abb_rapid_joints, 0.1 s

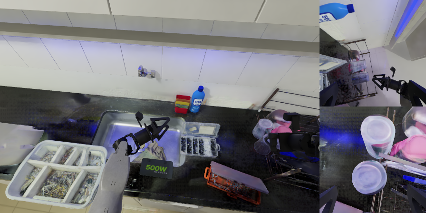R joints 30 -59 -10 124 -84 -52 -40, 434 -424 223, 50 -7 -86, 0 -100 8, 89. L joints -9 6 -5 -100 77 52 21, 505 29 229, 49 -87 10, -21 0 98, 89. Torso joints -45. Base. Head 0 54. Camera 160 59 821, 59 0 -80, 0 -100 0
T_ROB_R: MoveAbsJ [29.5,-58.5,-9.8,123.6,-83.9,-51.5,-40.0], vmax, fine, tool0;
T_ROB_R: g_MoveTo 89.4;
T_ROB_L: MoveAbsJ [-9.5,6.5,-5.3,-100.0,77.1,52.2,20.7], vmax, fine, tool0;
T_ROB_L: g_MoveTo 89.2;
Set_torso [-45.3];
Set_base [0.0,0.0,0.0];
Set_head [0.0,53.8];

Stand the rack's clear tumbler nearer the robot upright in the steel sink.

T_ROB_R: MoveAbsJ [29.6,-59.2,-8.2,123.2,-83.9,-48.8,-39.8], vmax, fine, tool0;
T_ROB_L: g_MoveTo 89.0;
Set_head [0.0,53.9];
